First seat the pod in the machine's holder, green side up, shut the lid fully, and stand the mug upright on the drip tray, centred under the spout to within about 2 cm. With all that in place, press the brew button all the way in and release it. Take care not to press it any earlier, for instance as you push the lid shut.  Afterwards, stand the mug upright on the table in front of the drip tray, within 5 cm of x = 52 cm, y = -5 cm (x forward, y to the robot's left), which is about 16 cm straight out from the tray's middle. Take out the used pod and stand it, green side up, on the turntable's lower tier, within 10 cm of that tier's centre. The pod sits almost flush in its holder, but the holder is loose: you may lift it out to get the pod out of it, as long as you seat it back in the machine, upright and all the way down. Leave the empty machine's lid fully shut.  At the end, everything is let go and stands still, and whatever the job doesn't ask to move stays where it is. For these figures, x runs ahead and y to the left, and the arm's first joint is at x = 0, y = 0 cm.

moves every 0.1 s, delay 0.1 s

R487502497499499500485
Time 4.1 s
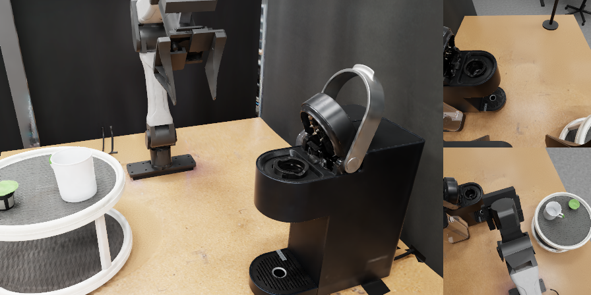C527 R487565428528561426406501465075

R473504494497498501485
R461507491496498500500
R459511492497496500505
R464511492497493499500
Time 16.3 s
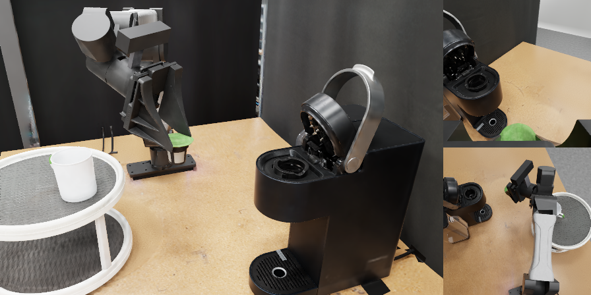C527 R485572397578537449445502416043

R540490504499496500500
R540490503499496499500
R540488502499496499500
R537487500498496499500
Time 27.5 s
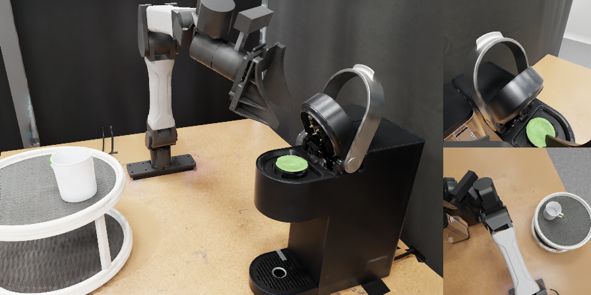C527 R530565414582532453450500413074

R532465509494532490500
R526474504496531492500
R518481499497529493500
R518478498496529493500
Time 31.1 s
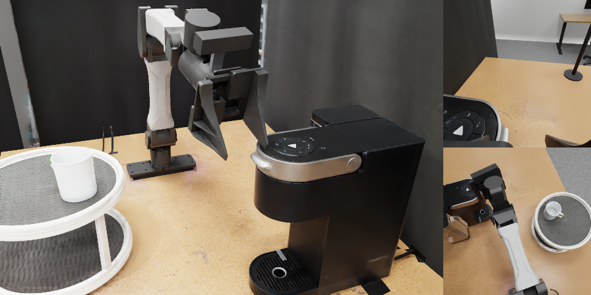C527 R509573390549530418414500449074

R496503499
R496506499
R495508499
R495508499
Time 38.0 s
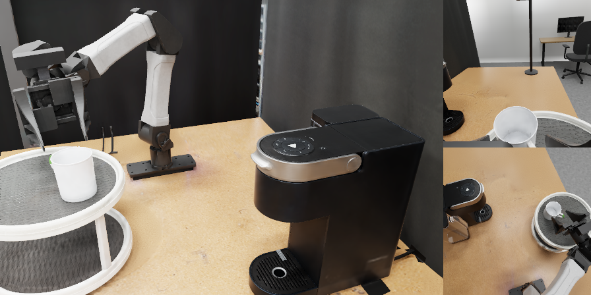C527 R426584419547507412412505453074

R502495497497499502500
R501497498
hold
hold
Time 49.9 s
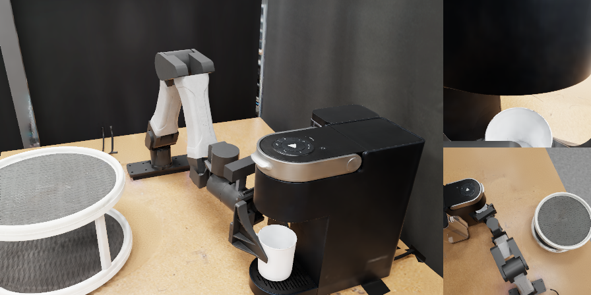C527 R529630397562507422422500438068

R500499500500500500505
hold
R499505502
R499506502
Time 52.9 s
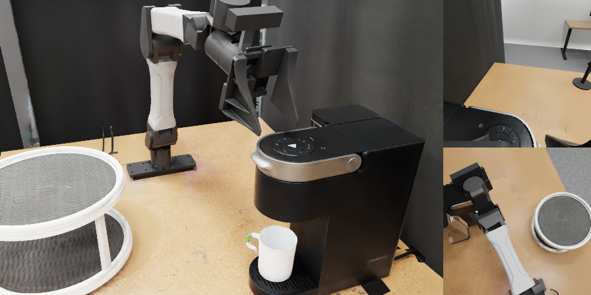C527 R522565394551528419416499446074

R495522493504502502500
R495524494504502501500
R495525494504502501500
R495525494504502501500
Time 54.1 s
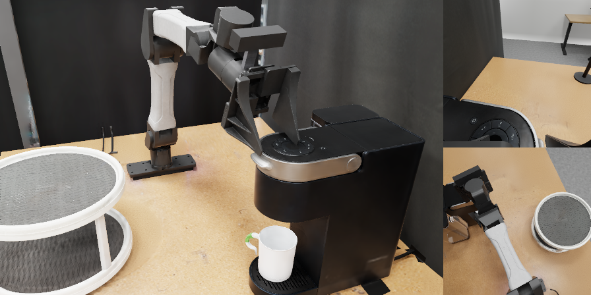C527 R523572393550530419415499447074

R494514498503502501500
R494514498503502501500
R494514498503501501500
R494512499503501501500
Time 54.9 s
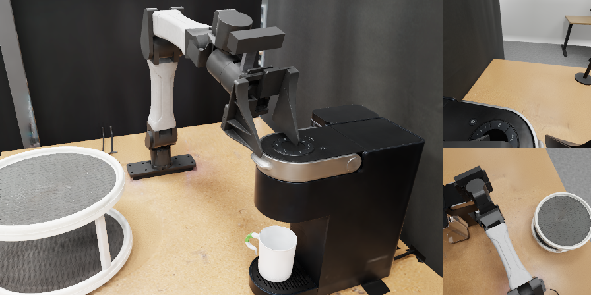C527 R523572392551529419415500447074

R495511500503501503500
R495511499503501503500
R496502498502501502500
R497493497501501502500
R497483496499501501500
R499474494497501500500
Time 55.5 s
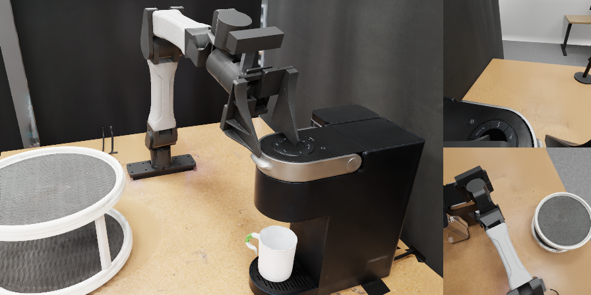C527 R522572392550530419415500448074

R503465495494500497500
R508455496491499495500
R507456512489496494500
R505457527488493493500
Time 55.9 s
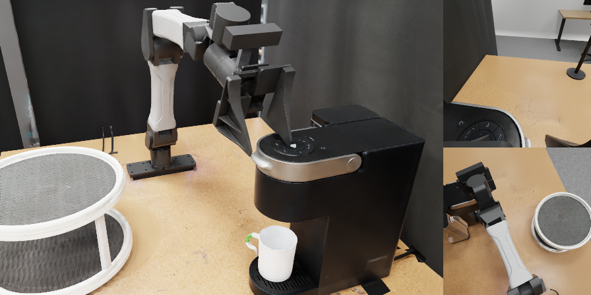C527 R519571391546533418413499451074

R503459537487491492500
R502463542485490491500
R504472541484488490500
R507480538483487489500
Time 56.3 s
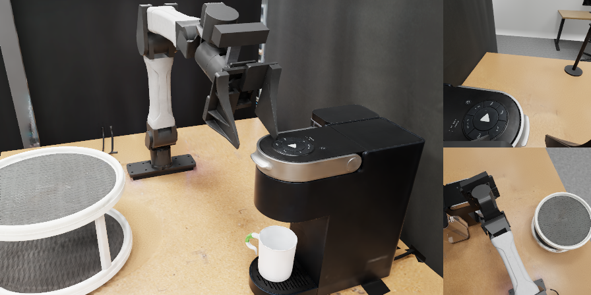C527 R514572400546532417413498451074

R512480528486488491500
R516493522488487492500
R518505517489487493500
R517506517486488491500
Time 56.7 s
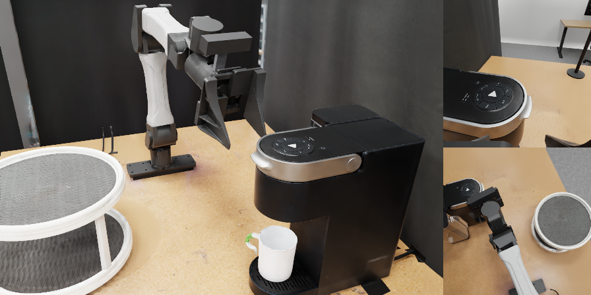C527 R511583408551529419415498447074

R517483512483489489500
R519470505479489487500
R521465499476489485500
R521475500477489486500
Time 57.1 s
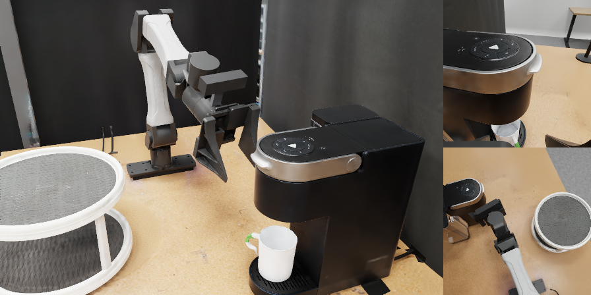C527 R510597412553530421417499444074

R521474501480490488500
R523477497480490488500
R524481493479490488500
R523493493480490488500
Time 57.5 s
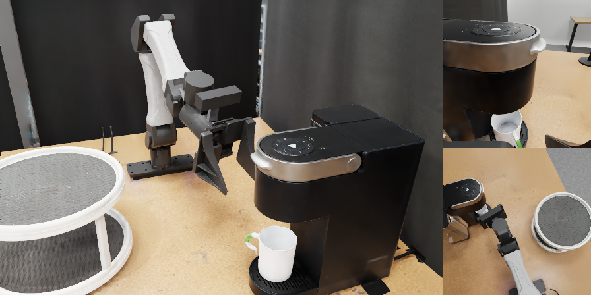C527 R510604412556523420418499442074

R522488495483490489500
R522484495481490488500
R524478493479490487500
R524485493479489487500
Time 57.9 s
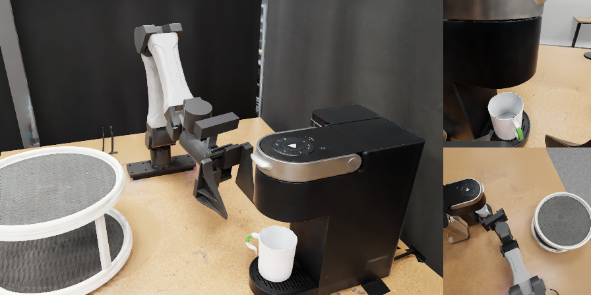C527 R511618412558521421419500441074

R523483495481490489500
R521478497483490489500
R522469498484491489500
R521468498485491490500
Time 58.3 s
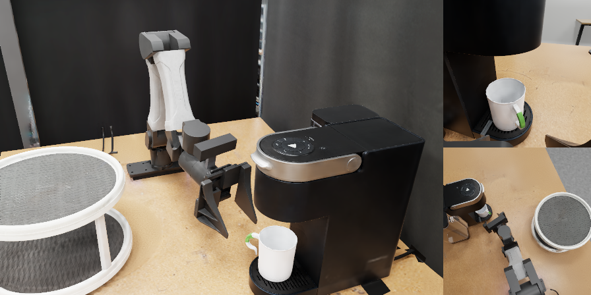C527 R511628411560518422421500439074

R520472499488491491500
R520475499489491492500
R520475499490492492500
R520475499490492492500
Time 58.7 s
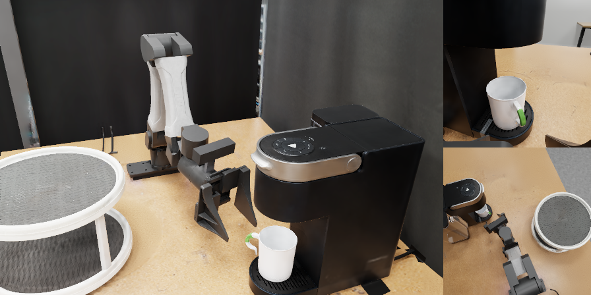C527 R511631412561517422421500438074

R520475500490492492500
R520474499490492492500
R520475499490492492500
R520472498490492492500
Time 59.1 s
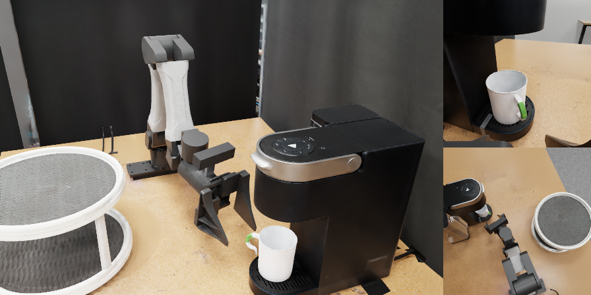C527 R511634412561518423422500438074

R520470498490492492500
R520467498489492492500
R520466498489493492500
R520467498489493492500
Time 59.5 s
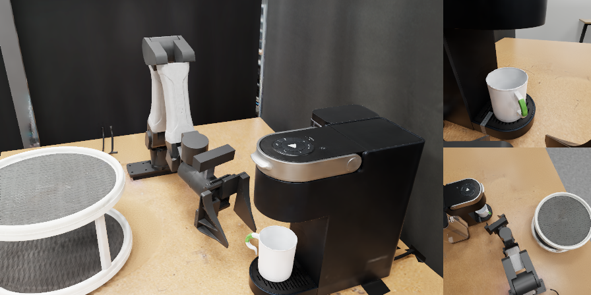C527 R511634412561518423422500438074

R519467498490493492500
R518469497490493493500
R514473496491495494500
R511477496492496496500
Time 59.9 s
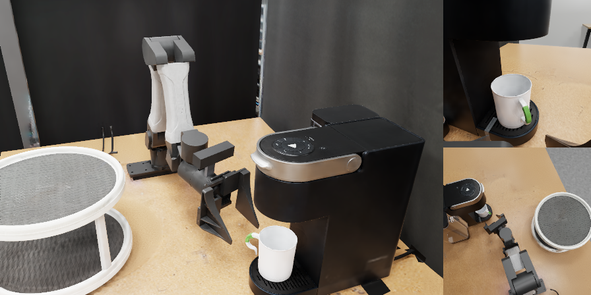C527 R513631412565513425424501435074

R507484498495498497500
R504492499
R501497500
hold
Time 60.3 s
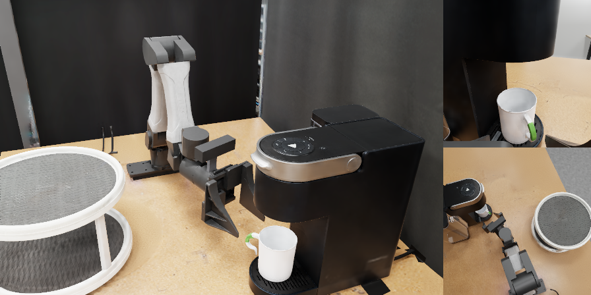C527 R516627412567507426426500433074

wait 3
R504500493
R510501487
R516504481
R517514480503501502500
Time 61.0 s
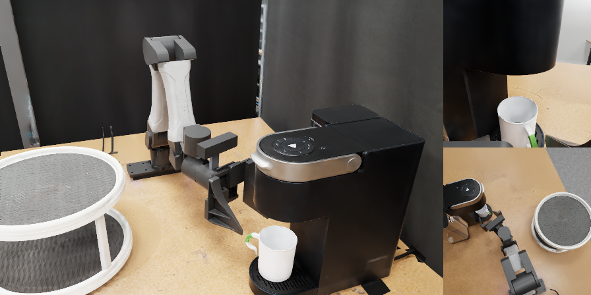C527 R518623409568502427427499432074

R515525481506502503500
R512527483507502503500
R507525488506502503500
R505524490506502503500
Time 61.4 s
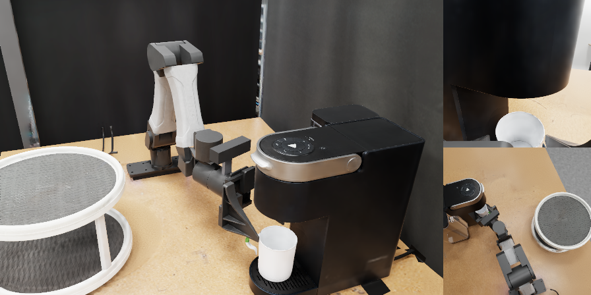C527 R525623403569501427427499431074

R504523491506502503500
R505524491506502503500
R503524495506502503500
R502524496506502503500
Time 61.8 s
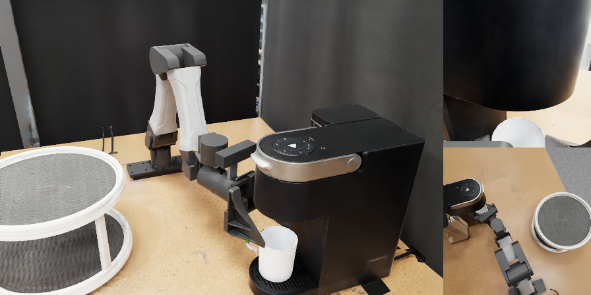C527 R527623400568501427427499432074

R502525496506502503500
R503525494506501503500
R504525494506501503500
R502525495506501503500
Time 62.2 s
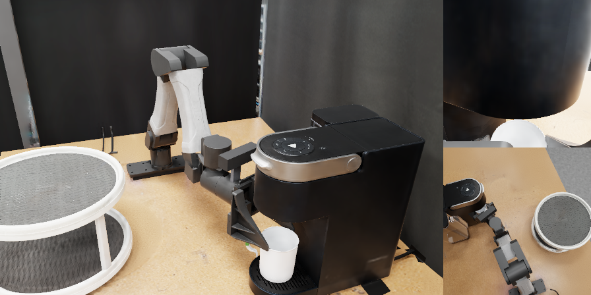C527 R529624397568501427427499432074

R501524498506501503500
R499523500506502503500
R498522500505502503500
R498522500505502503500
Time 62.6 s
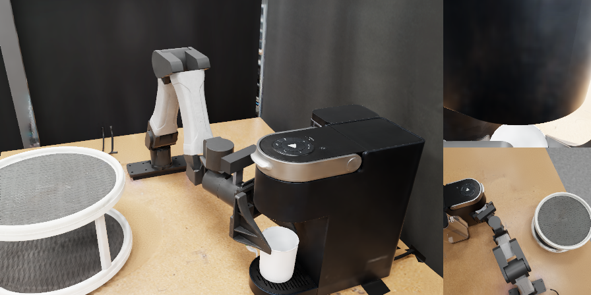C527 R530624397568502427427499432074

R498522500505501503500
R498519501505501502500
R498511500503501502500
R499503500
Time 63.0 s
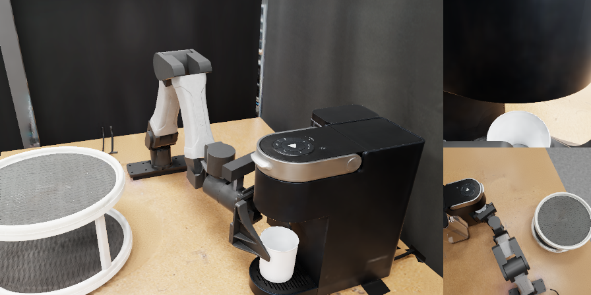C527 R529629397567506426426500433074

hold
hold
hold
R500499500499500500493
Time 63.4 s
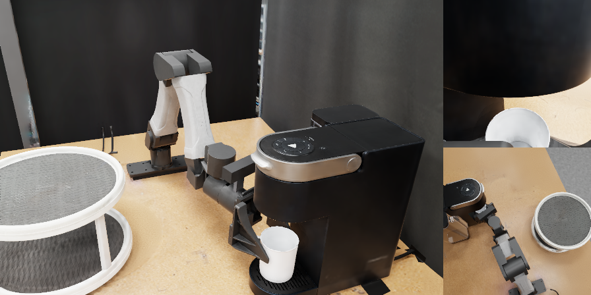C527 R529630397567507426426500433074

R500499500499500500493
R500499500500500500487
R500499500500500500493
R500499500500500499487
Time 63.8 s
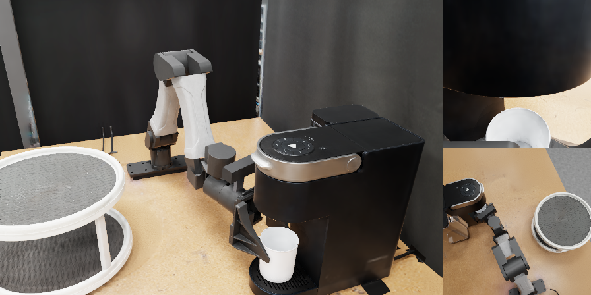C527 R529630397567507426426500433069

R499499500500500500493
R500499500500500500493
R499499500499500500493
hold
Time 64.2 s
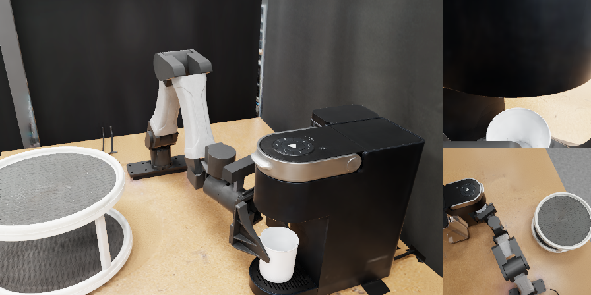C527 R529630397567507426426500433068

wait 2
R500496500
R500492499
R500489499498500499490
R500486499
R500483499497500498490
R500480499497500498490
R496475503497500498490
R492470508497500498490
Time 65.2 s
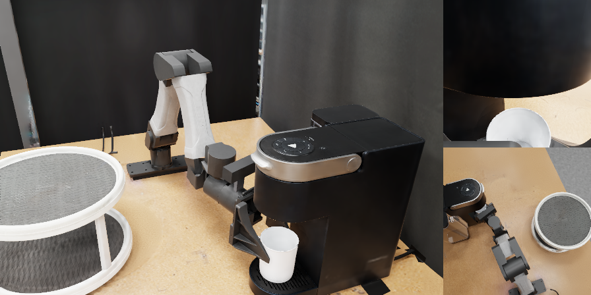C527 R529630397567508426426500433068

R483471504496501498490
R476475499496503498490
R465484488496505498490
R459491484497507499490
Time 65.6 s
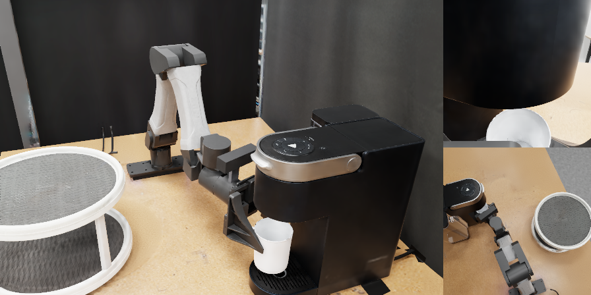C527 R525626398565507424424500435068

R464491485497506499490
R466491485496505498490
R467493485496504499490
R469494486496504499490
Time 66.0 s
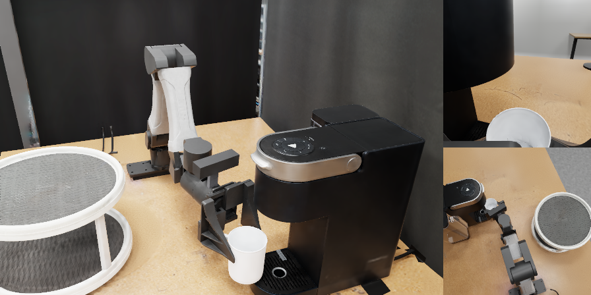C527 R512627392558508419419501442068

R466496484496505499490
R465498482495505499490
R469498483495504499490
R469497482495504499490
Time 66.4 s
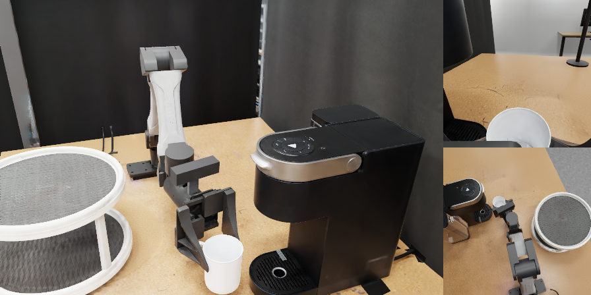C527 R500629388551509415414501449068

R474492482494504499490
R482487484492502499490
R490487488492500499490
R496490491493499499490
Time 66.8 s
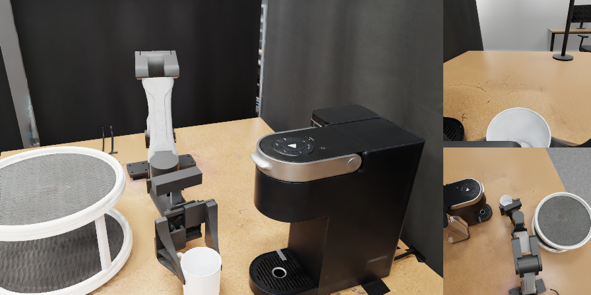C527 R492632384546510412411502454068

R499492493494498499490
R500494494494498499490
R499494494494499499490
R499493494494499499490
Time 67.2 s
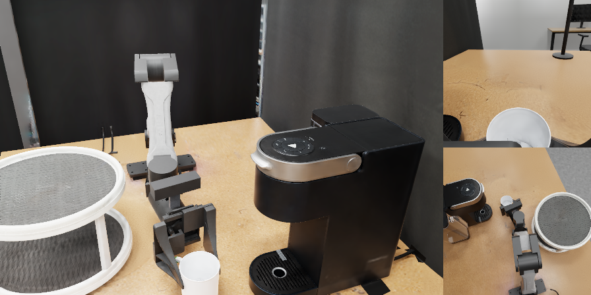C527 R492635384546511412411502454068

R499493494494499499490
R499493494494499499490
R499494494494499499490
R499495494495499500490
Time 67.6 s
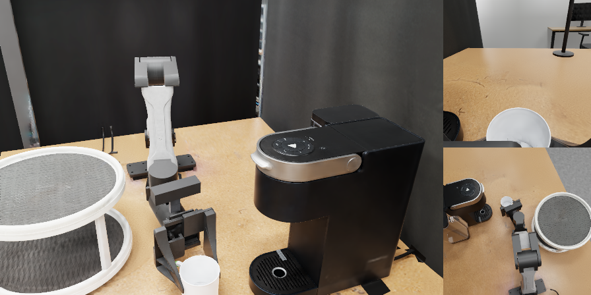C527 R492637384546511412411502454068

R499494494495499500490
R498496495496499500490
R498499496496499500490
R498500496497499500490
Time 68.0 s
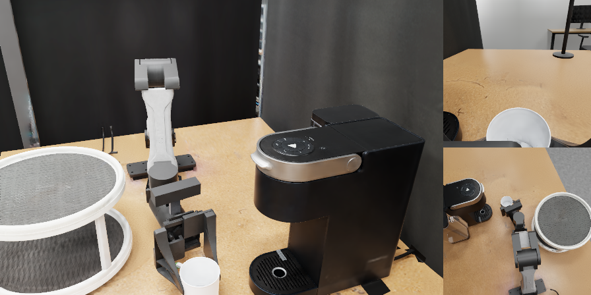C527 R492637383546509412411501453068

R498499496
R498499497
R498499497
R498499497
R498499497
R498499498
